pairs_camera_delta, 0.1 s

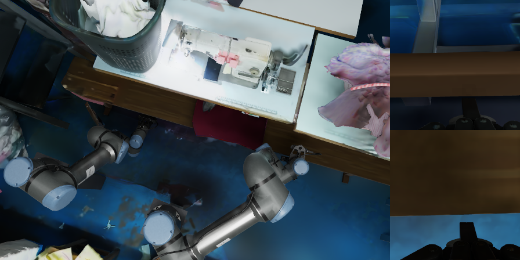R 544 170 1741, 14 -2 99, 95 28 -13, 0. L -296 -120 2083, 22 -65 73, 96 27 -5, 0. Camera 2155, 0 -20 -98

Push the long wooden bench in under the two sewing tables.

R: position x=-2 y=-5 z=+6 rotation rx=+0.5 ry=+0.0 rz=-0.6 grip=-1 | L: position x=+2 y=-8 z=+1
